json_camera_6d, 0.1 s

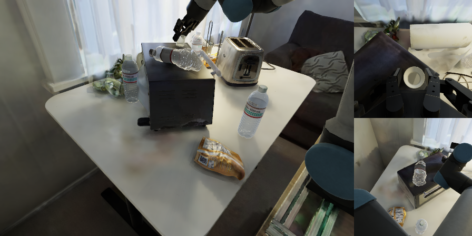R 13 -334 790, -47 42 77, 63 -45 63, 45. Camera 476, 6 -78 -62
{"arm": {"position": [0.013, -0.334, 0.790], "rotation": [-0.615, -0.787, 0.054, 0.632, -0.451, 0.630], "gripper": 0.045}}

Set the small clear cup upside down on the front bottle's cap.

{"arm": {"position": [0.019, -0.331, 0.790], "rotation": [-0.404, -0.884, -0.233, 0.632, -0.455, 0.628], "gripper": 0.045}}
